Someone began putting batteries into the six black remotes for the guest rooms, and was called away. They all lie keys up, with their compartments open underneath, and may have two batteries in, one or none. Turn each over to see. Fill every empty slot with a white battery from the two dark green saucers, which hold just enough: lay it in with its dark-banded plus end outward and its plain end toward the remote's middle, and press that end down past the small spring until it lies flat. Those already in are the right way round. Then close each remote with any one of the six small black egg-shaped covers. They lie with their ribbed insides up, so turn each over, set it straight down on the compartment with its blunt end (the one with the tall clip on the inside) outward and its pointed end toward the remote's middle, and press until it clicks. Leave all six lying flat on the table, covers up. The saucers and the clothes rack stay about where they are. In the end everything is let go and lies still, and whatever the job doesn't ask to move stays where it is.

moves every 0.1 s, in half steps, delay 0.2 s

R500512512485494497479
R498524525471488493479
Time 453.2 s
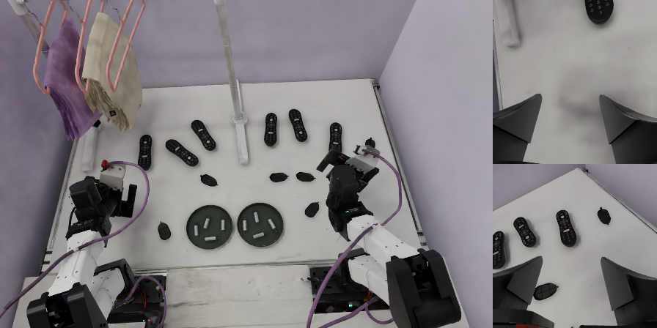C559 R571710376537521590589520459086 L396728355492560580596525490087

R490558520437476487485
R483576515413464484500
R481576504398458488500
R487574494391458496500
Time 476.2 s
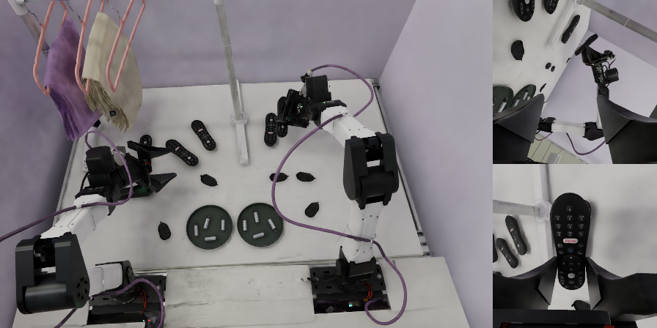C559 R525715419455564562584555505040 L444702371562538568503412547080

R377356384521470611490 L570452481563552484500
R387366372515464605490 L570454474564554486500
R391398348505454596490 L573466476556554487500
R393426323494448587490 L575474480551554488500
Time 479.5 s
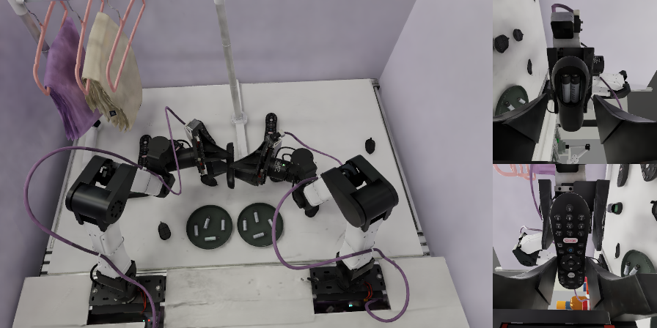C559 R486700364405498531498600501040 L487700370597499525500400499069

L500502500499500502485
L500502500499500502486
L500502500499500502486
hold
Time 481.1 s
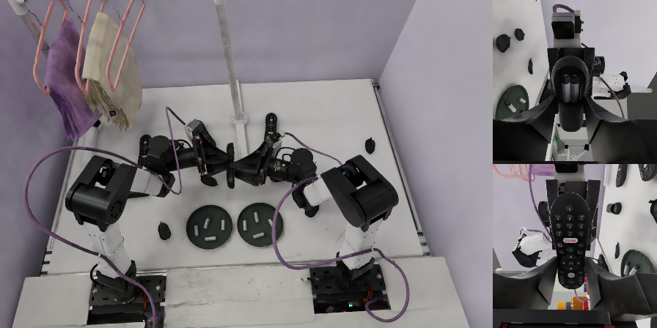C559 R486700365405499532499600500041 L487700371597501526501400500041

L498492499
L498490499
L498490499
L498490499
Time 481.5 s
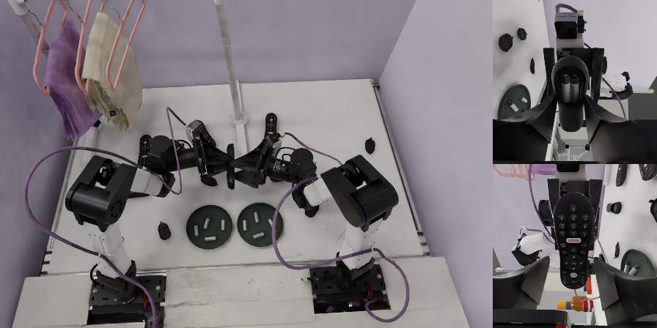C559 R486700364405499531499600500065 L487701371597502525502400500041

R515498503 L485492497
R531500504 L473494497499498497490
R547518516499506490500 L439508491486482503490
R560538532494514480500 L409520486474468507490
R567586551486528455500 L399552490449452517490
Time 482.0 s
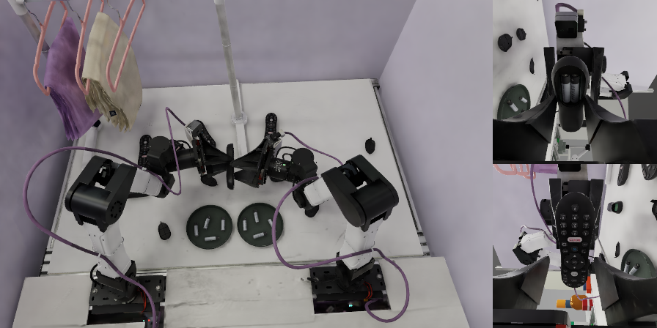C559 R487700365405498531498600502065 L486701370596501526501400500041

R570628562478538435500 L405582503428440527490
R578656567475542414500 L407612492411438535490
R590668575473546402500 L401634469400438540490
R607656574478538388500 L389638443400440545490
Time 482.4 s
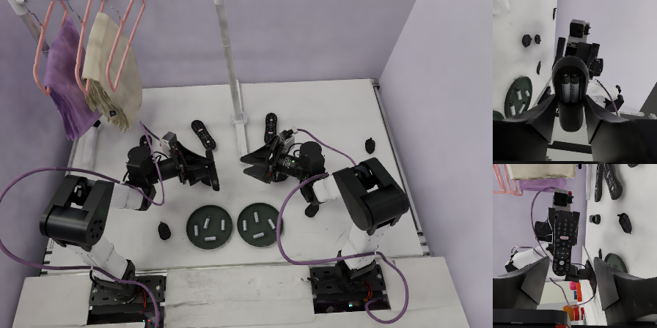C559 R495708373410514542515599500065 L471704368588514546505402520041

R622646565479532379500 L383636424403440547490
R635624557474518371500 L379628407405444551490
R643612548470508366500 L377626392406446553490
R641598539462498368500 L364620383404446559490
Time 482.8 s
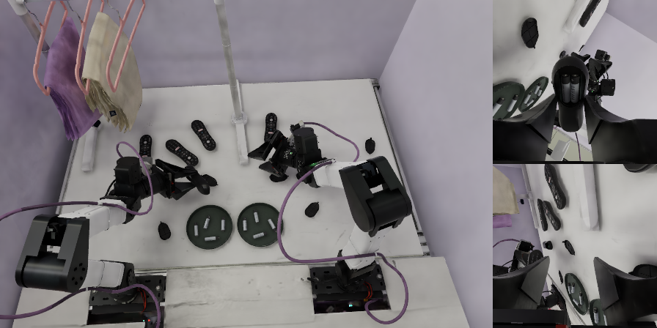C559 R505724387435552555557582490065 L456716364565548559508418557041

R639586528455492371500 L356612373401444564490
R621562523452486383500 L344588377403446573490
R602538523453480396500 L338560385408448576490
R558516561469484420500 L334538411411454575490
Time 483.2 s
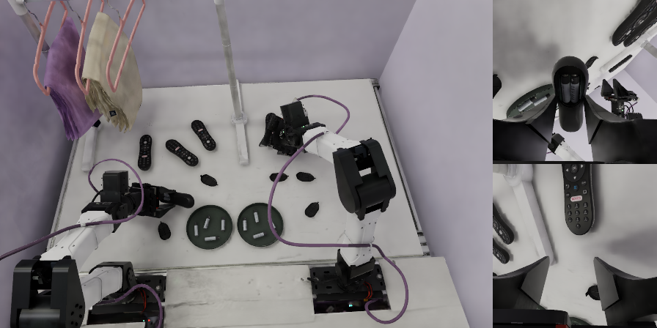C559 R518731404473581552591540485065 L437729351532581549505447584041

R515502598483486441500 L333530427408456572490
R494500589495490463500 L362536448419466555490
R492504559498494477500 L392542461435474541490
R508512510492500483500 L432544465458484525490
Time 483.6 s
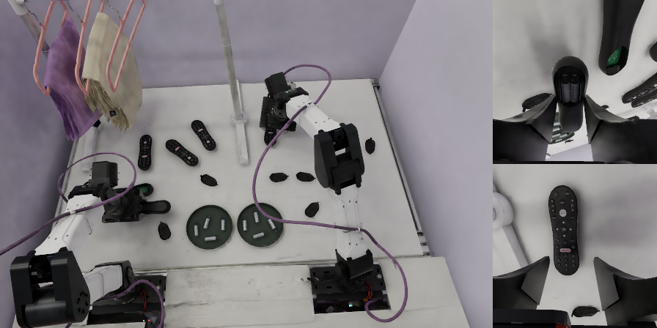C559 R520730425496587549599509491065 L414732346493597521494478597041

R511506502494502487500 L458538477474488514490
R512506493495502490500 L472532489483490508490
R514512483492502490500 L478528497490492505490
R516516479489504491500 L481520497491492503490
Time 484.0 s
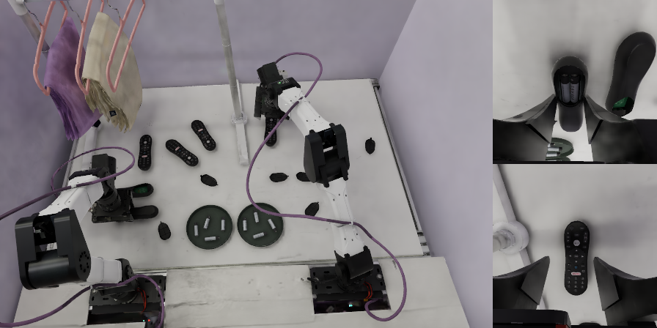C559 R518729433498585552600506494065 L405739344480598503488495599041

R516516479489504491500 L483514494489492502490
R516516479489504491500 L486510489487494501490
R515514481491504492500 L488510485487494501490
R512514482491504492500 L490506486489496502490
